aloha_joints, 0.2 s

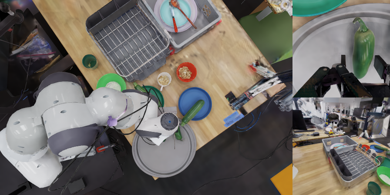R joints 21 38 -32 -132 22 160 86, 470 -175 27, -9 -20 -98, 91 -41 0, 52. Camera 438 -36 1140, 3 6 -100, 90 -43 0
[0.366, 0.664, -0.561, -2.303, 0.378, 2.800, 1.498, 0.59]

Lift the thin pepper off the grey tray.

[0.322, 0.687, -0.528, -2.283, 0.385, 2.819, 1.457, 0.58]
